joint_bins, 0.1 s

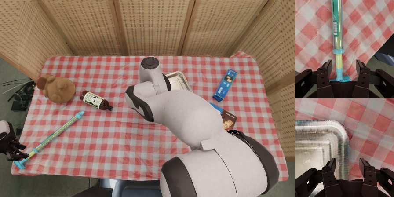R joints 16 39 6 -103 -5 140 133, 603 -22 36, -3 0 -100, -43 90 1, 48. L joints 26 10 23 -143 -7 135 52, 261 550 82, -17 -23 -96, -65 -70 28, 48. Camera 267 -36 884, 36 2 -93, 8 -100 0

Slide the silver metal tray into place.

128 128 128 129 128 127 127 144 127 123 127 127 130 124 124 144
